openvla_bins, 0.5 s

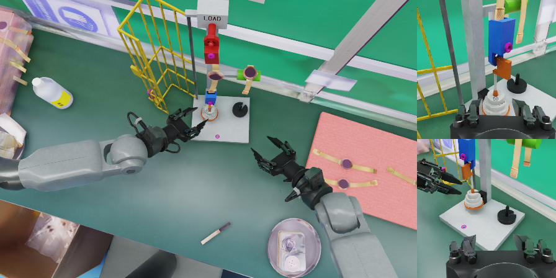R 162 16 903, -48 -51 71, 81 -57 14, 64. L -25 -78 944, 65 -45 62, 67 72 -18, 53. Camera 997, 0 -24 -97

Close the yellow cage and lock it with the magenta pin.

128 128 128 128 128 128 185 85 150 114 126 124 137 153
